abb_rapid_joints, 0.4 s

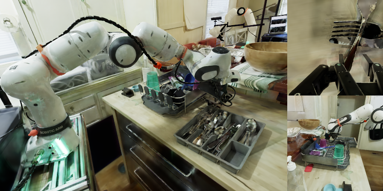R joints -9 67 4 -57 15 140 -26, 844 -59 19, 30 19 -94, -15 98 15, 32. Camera 172 -647 495, 30 84 -44, 92 -38 -10
MoveAbsJ [-8.9,67.2,4.0,-57.3,14.5,140.3,-25.6], vmax, fine, tool0;
g_MoveTo 32.5;

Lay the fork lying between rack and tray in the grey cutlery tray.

MoveAbsJ [-8.7,71.2,4.0,-52.1,14.3,140.3,-25.6], vmax, fine, tool0;
